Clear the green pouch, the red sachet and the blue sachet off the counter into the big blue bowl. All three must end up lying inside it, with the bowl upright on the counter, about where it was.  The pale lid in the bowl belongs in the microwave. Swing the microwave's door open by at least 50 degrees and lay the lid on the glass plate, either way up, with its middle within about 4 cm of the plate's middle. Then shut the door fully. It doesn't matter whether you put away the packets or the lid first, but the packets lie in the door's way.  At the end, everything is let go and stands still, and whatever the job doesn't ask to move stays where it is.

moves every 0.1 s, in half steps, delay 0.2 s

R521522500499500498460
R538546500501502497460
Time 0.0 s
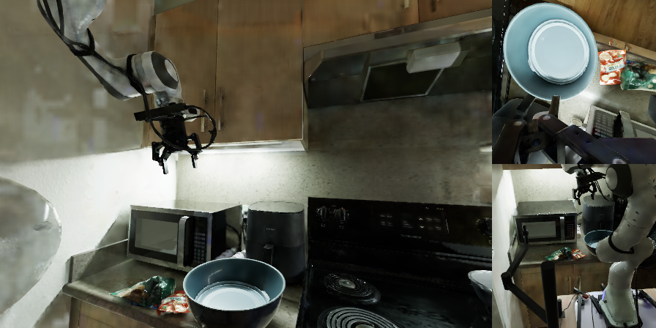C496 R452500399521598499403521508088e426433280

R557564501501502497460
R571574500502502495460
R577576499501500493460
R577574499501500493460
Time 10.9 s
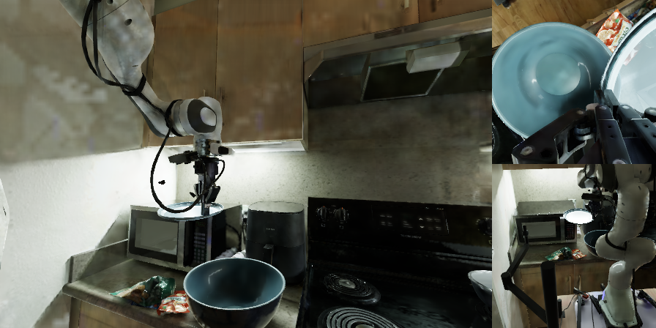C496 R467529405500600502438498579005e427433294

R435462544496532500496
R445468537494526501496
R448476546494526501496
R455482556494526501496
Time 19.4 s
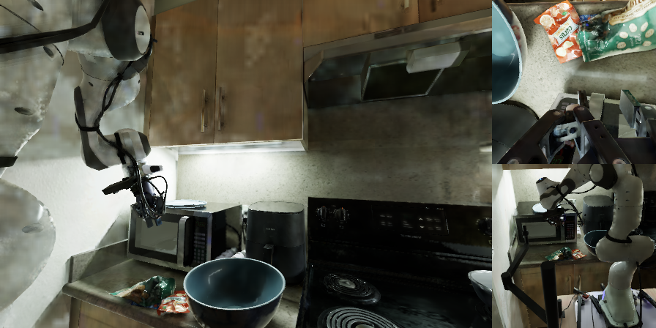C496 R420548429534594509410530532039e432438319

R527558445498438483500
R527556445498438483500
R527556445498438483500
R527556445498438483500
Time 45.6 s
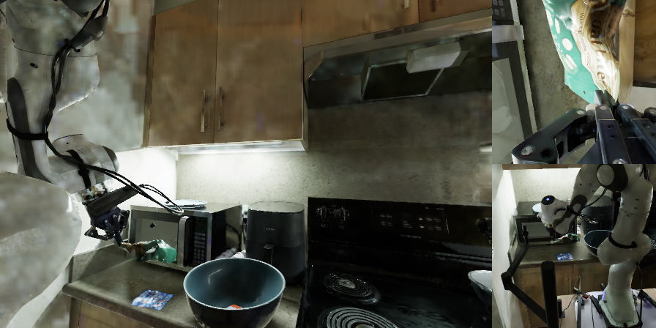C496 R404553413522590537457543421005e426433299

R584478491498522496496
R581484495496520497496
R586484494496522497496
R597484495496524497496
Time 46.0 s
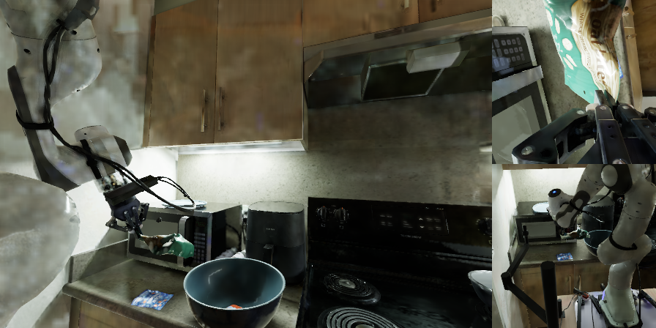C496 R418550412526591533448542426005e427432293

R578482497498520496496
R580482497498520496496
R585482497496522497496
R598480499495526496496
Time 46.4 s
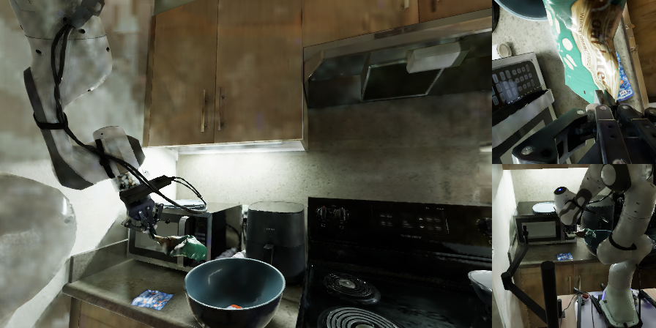C496 R429550412529591528441540430005e428432293

R579478503498520496496
R580478504498520496496
R583480505496522497496
R594480506495526496496
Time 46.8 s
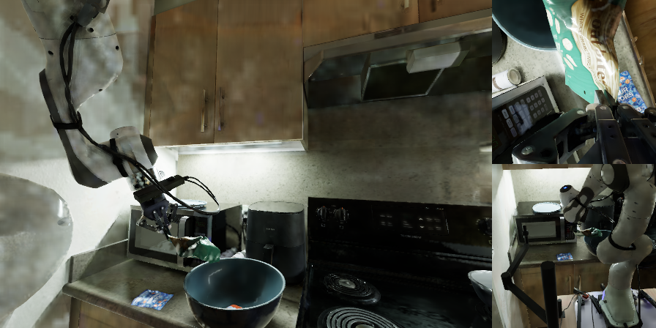C496 R443550411532592523434539436005e430432294

R577482508496520497496
R579486512495520498496
R584492512495522498496
R595494512494526497496
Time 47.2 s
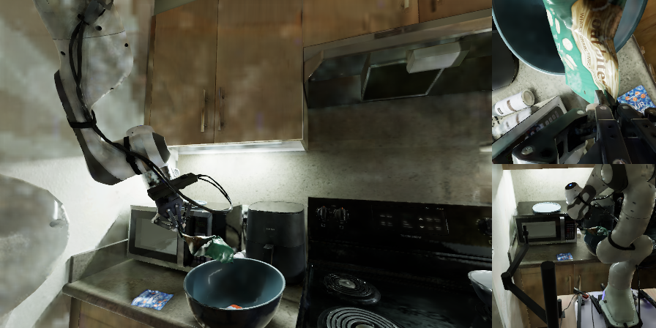C496 R453548411534592520429539442005e431432295

R577494513495522498496
R574512515495520498496
R573530513495518498496
R580544513494520497496
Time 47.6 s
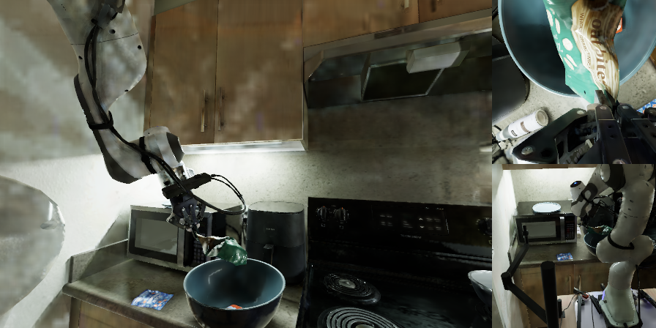C496 R464549411535593514423537448004e433433298

R565534515495516496496
R553548519499510494496
R541560521503508494496
R536576519503506494496
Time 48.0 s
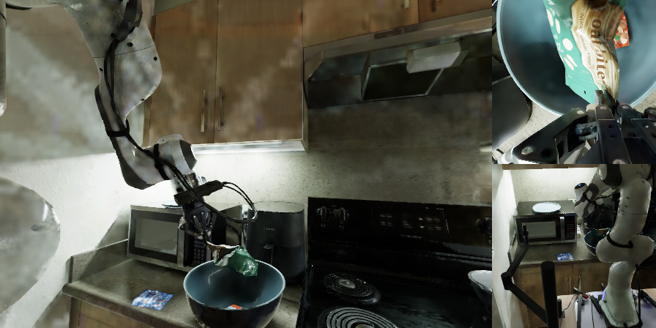C496 R473555410535593508420534451004e436434304

R528562519504506495496
R526562518504504495496
R524556519506504494496
R524552519506504494496
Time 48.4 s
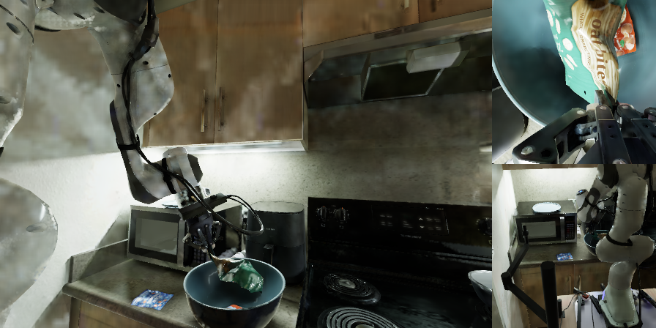C496 R475566410535593507420534451004e439436312

R521546518507506496496
R519538519505506497496
R518530520507504496496
R516522521506504494496
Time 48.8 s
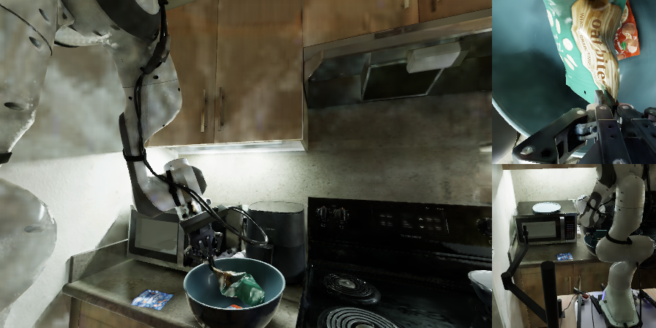C496 R476574409535593507419534452004e442438317

R514518522506504494496
R513516520506504494496
R513516520506504494496
R513516520507504496496
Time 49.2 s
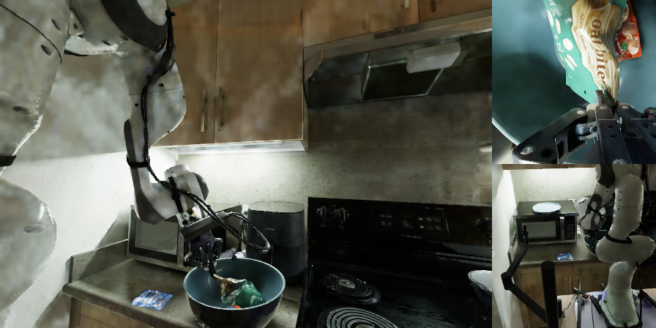C496 R477578410536593507420535452004e443439320

R513512520505504497496
R513506520505504497496
R513502520506504494496
R513498520506504494496
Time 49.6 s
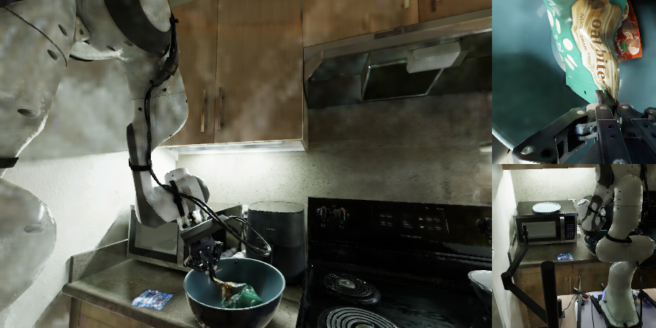C496 R477580410535593507419534452004e444440322

R512498518506504494496
R509498516505502497497
R506500511
R503500505
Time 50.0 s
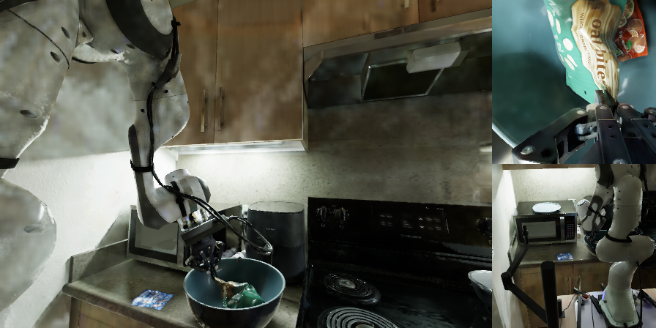C496 R478580411537593509420536453004e444440322

hold
hold
hold
hold
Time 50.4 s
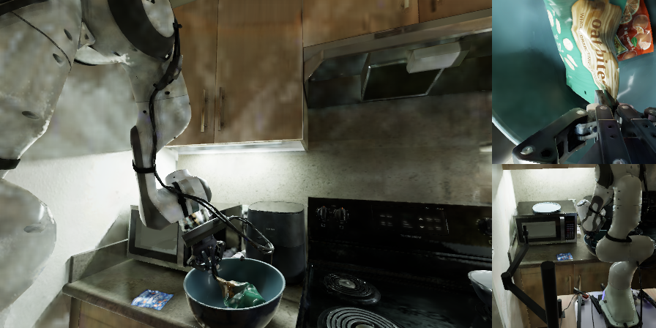C496 R479580412537592509419537454004e444441323

R499496498500500500540
R497494499500500500540
R489450497500500500540
R481408494500500500540
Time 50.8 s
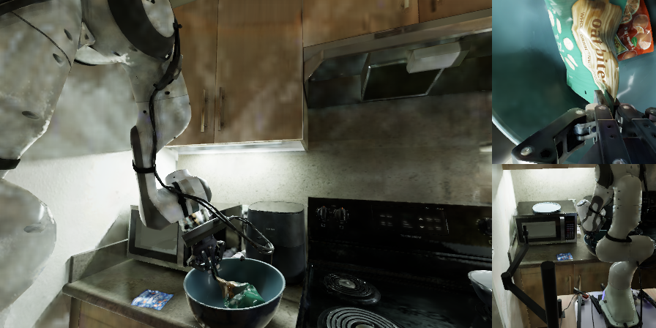C496 R479580412537592509419537454015e444440322

R454388495496494502540
R433382489491486505540
R411418487486476508540
R399458486483468511539
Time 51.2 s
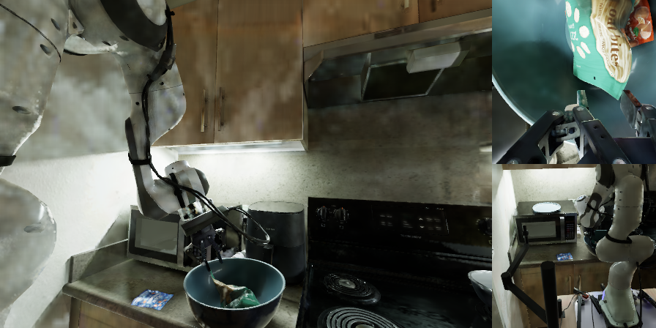C496 R475569416536592512420537453049e441438317

R412488484483470511531
R414512485483468514522
R415522489481466515514
R421524493481468515506
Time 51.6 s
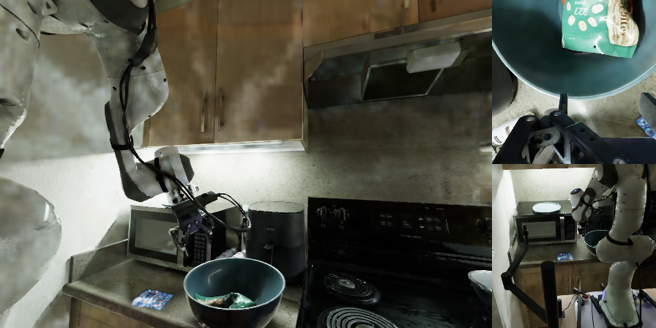C496 R461563418530594513426532440082e437436313

R418534499481466515500
R415542507482464517500
R423542510484468516500
R424550516484466518500
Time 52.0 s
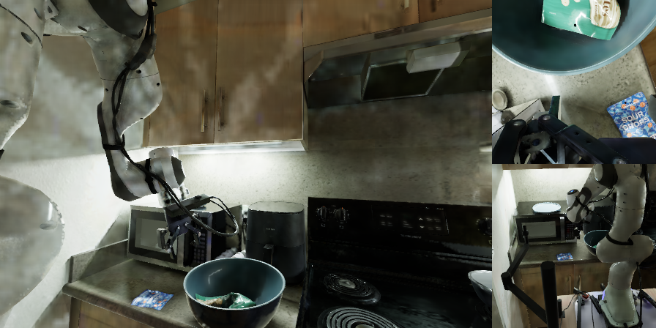C496 R450567418523597511436524427088e436437315

R424556519484464518500
R429556520486466517500
R426560522487466518500
R426562522487466518500
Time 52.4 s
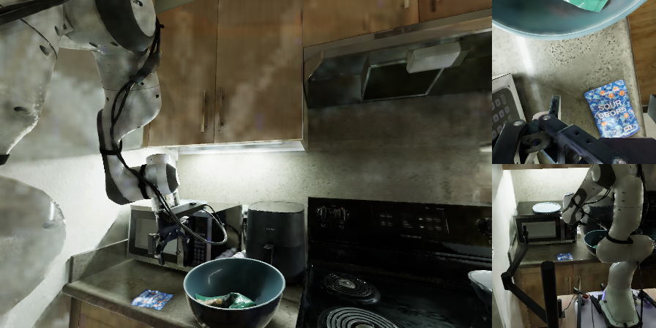C496 R440573420516598508448515416088e437439321

R428558523487468518500
R446544518490476515500
R452536517492480514500
R458530514492482511500
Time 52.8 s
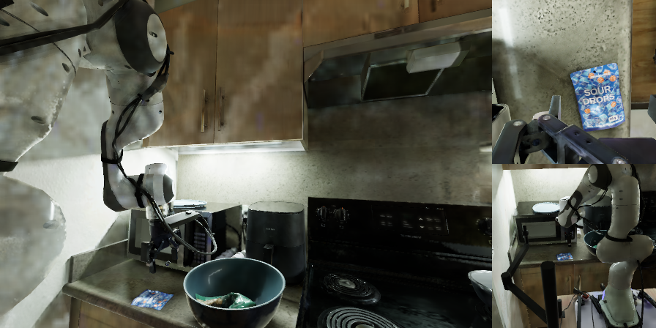C496 R431581423509600505460508409088e438443328

R458526511492482511500
R462524509492484511500
R464522506492486511500
R471518505494488510500
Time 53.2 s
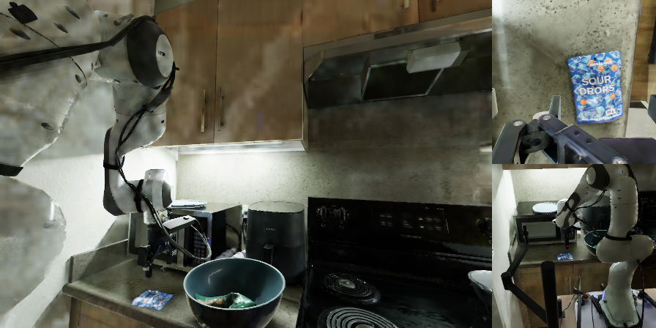C496 R427586425505600503467505406088e439446334

R471516502494488510500
R473514501494490510500
R473514501494490510500
R476512502493492508500
